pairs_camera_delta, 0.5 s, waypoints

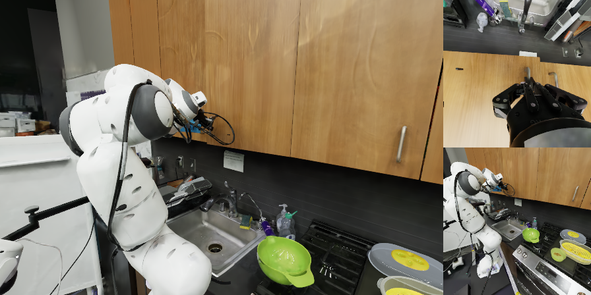R -57 -98 1074, 46 40 79, -83 -11 54, 11. Camera 722, 0 -98 -20

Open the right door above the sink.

position x=-40 y=+16 z=-78 rotation rx=+0.6 ry=+8.9 rz=+1.1 grip=-11
